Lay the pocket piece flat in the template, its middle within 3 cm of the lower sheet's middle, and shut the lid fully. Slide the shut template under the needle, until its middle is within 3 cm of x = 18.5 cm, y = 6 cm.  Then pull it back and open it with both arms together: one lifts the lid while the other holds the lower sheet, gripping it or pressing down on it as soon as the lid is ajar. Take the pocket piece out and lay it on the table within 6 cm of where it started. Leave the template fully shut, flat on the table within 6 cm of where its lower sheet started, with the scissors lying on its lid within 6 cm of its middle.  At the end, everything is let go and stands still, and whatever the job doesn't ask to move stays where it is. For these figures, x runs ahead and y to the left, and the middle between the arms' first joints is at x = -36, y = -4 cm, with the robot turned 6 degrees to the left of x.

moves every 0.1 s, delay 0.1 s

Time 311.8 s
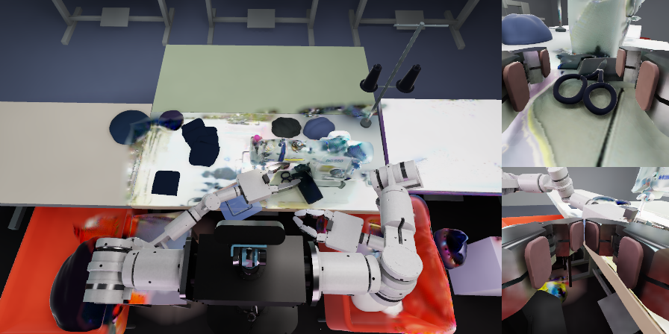C562 R547822356410517539540500592017e619750368 L552841420592515536537497407099e394815320

hold
hold
hold
hold
hold
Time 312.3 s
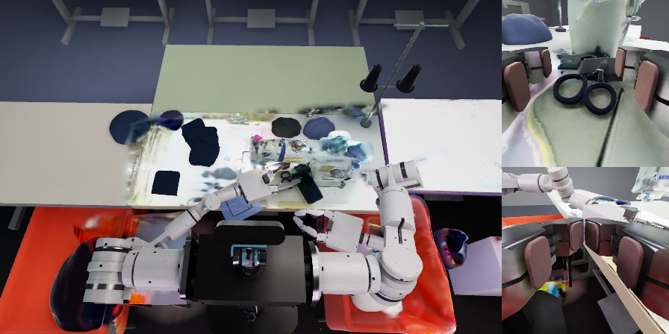C562 R547822356410517539540500592017e619750368 L552841420592515536537497407095e394815319

hold
hold
hold
hold
hold
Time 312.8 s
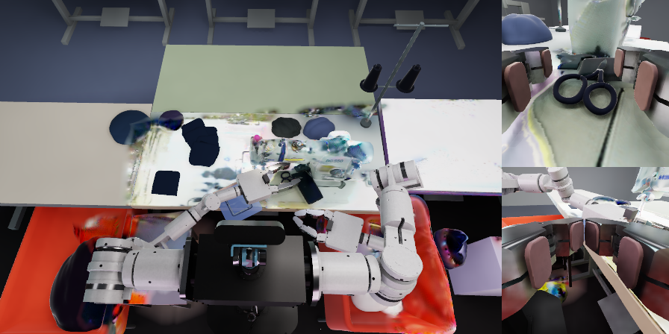C562 R547822356410517539540500592017e619750368 L552841420592515536537497407100e394815319

hold
hold
hold
hold
hold
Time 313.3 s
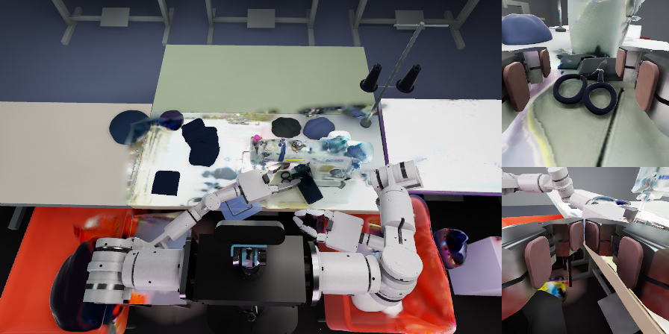C562 R547822356410517539540500592017e619750368 L552841420592515536537497407100e394815319

hold
hold
hold
hold
hold
